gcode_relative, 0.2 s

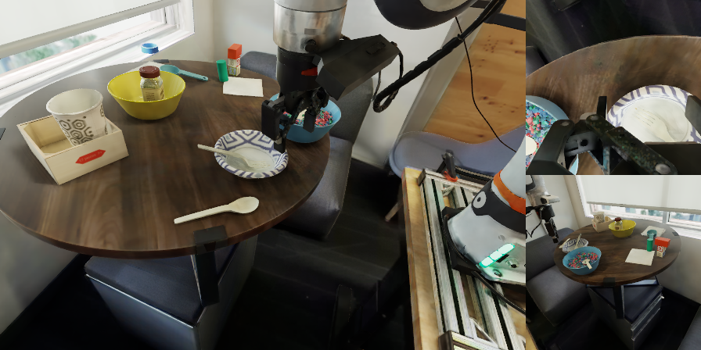R 429 93 104, -6 -12 -99, 41 90 -13, 76. Camera 371 508 379, 19 -72 -67, -94 -34 10

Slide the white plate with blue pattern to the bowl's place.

G91 G1 X3.3 Y9.3 Z-3.4 A1.4 B-0.5 C-4.4 S80.6
